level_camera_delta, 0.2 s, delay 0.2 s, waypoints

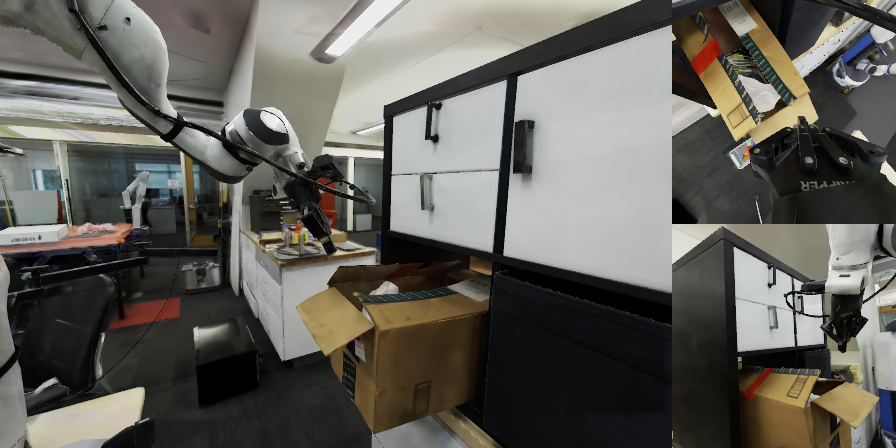R -12 136 593, 44 85 -28, -23 -19 -95, 0. Camera 533, 0 14 99, 100 0 0

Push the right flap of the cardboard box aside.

R560564530490512504501
